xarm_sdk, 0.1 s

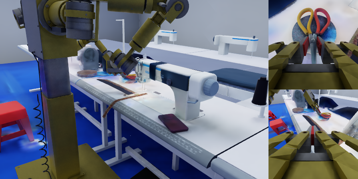R 310 -107 149, 44 78 -45, 87 -49 0, 0. L 556 189 40, 42 -49 -76, -76 -65 -1, 22. Camera -337 -1209 476, 55 77 -32, 82 -58 0
right.set_servo_cartesian([309.5, -107.2, 149.4, 179.8, -63.1, 60.8])
right.set_gripper_position(0)
left.set_servo_cartesian([555.8, 188.9, 40.4, -179.4, -40.2, -50.1])
left.set_gripper_position(225)

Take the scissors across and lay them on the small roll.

right.set_servo_cartesian([309.7, -107.3, 149.4, 179.7, -63.1, 60.8])
left.set_servo_cartesian([555.7, 188.9, 41.1, -179.4, -40.2, -50.1])
left.set_gripper_position(471)
